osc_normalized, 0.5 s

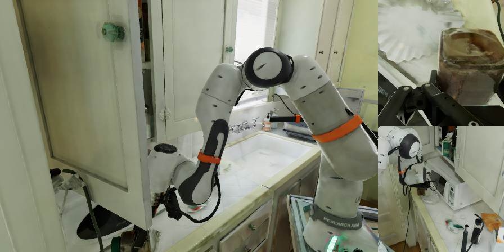R 599 196 102, 29 17 -94, -50 87 1, 68. Camera 251 682 684, 30 -91 -30, -95 -31 0

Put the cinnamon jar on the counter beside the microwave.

[-0.320, -0.348, 0.380, -0.005, -0.023, -0.443, 0.32]
